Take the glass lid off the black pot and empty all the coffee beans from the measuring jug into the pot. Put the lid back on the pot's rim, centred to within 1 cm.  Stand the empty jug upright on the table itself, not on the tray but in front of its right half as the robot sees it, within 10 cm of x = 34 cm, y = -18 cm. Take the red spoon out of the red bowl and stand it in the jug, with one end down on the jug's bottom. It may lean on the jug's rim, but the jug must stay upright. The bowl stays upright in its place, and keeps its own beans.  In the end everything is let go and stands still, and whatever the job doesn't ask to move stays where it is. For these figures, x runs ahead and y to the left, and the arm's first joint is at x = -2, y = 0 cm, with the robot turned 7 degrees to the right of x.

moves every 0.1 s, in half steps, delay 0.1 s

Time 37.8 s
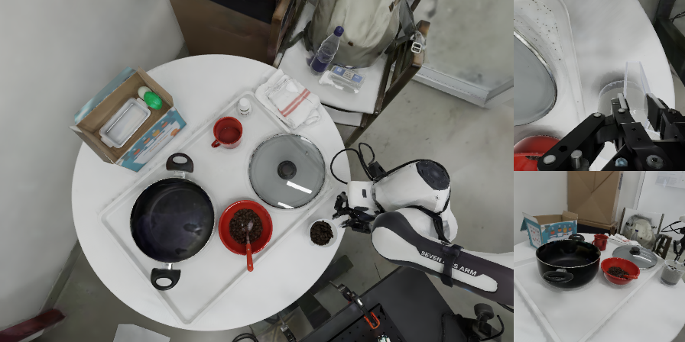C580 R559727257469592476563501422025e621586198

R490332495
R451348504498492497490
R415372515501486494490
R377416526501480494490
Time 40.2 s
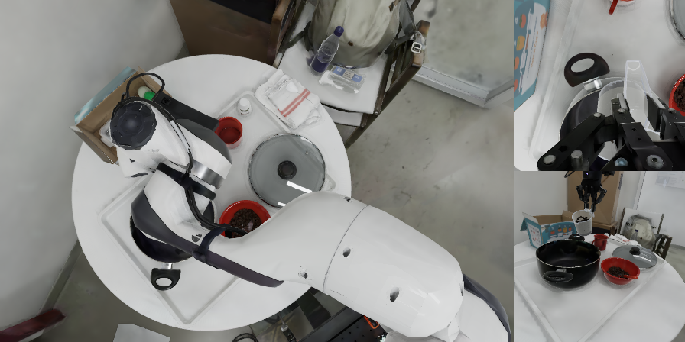C580 R456688290500600505589502454025e548590217

R508518514
R504514510
R499506506
R498500501
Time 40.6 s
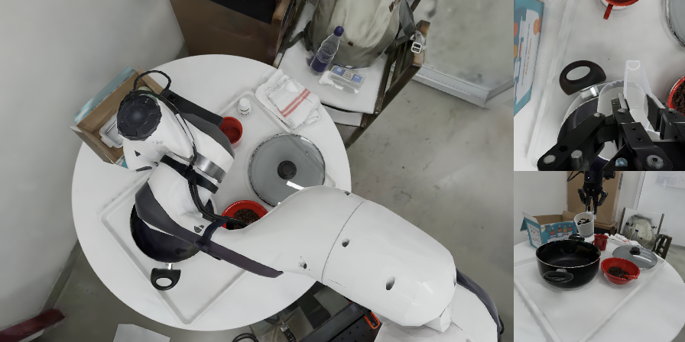C580 R458691292502600503588500453025e548593218

R499496498
R501494497
R503496498
R504496500
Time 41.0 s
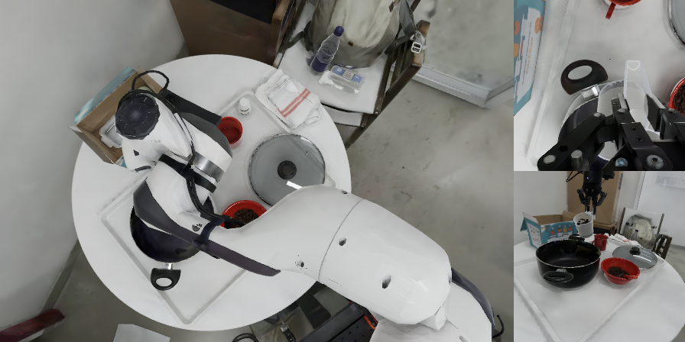C580 R457691292502600503589500454025e547594218

R504496500
R504496500
R503498498
R503498498
R503498498
R503498498
R503498498
R502498496
R502500496
R502500496
R502500496
R502500496
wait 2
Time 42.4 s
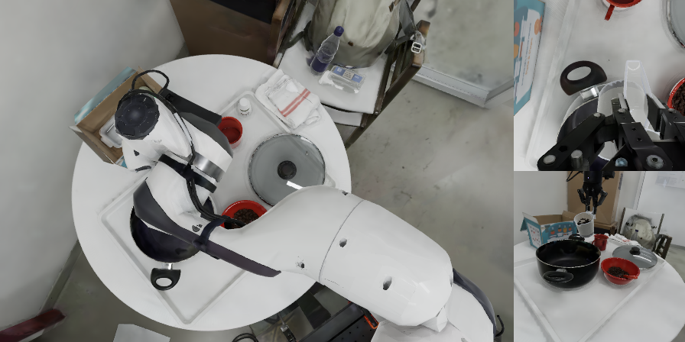C580 R458690292502600503589499454025e547593218

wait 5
R496500498
R496500498
hold
hold
hold
R496498498508500498490
R493498493513500494490
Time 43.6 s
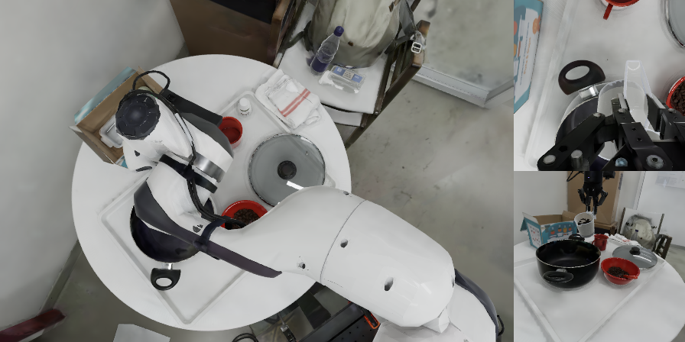C580 R458690291502600503589499454025e547593218

R487494482533500485490
R484490477550502474490
R478486464568502465490
R473482453577502462490
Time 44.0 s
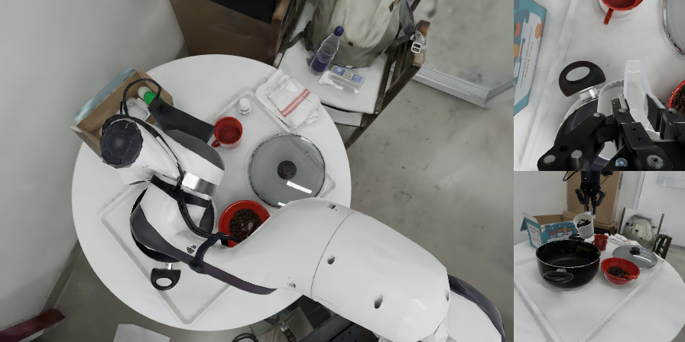C580 R456690289509598515589499454025e544589214

R472478447580500463490
R472478447579500464490
R477478451575500466490
R477478455572502468490
